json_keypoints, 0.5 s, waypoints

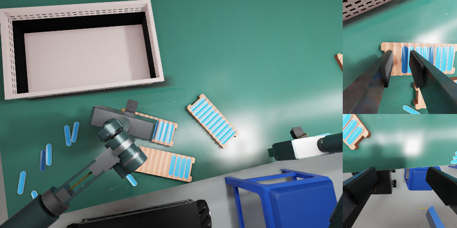R 421 -426 116, -2 -2 -100, -1 -100 2, 80. L 578 -12 54, 23 -17 -96, -40 -92 7, 25. Camera 444 3 797, 17 -17 -97, -15 -98 15
{"right": {"points": [423.6, -423.9, 236.2, 421.1, -376.3, 115.3, 420.4, -476.2, 117.3]}, "left": {"points": [549.8, 8.6, 169.3, 568.6, -33.0, 56.0, 586.5, 8.2, 52.8]}}

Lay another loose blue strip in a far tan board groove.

{"right": {"points": [423.5, -424.0, 236.2, 421.1, -376.4, 115.3, 420.4, -476.4, 117.3]}, "left": {"points": [479.3, 176.4, 171.8, 502.5, 142.6, 57.0, 515.1, 184.2, 55.5]}}
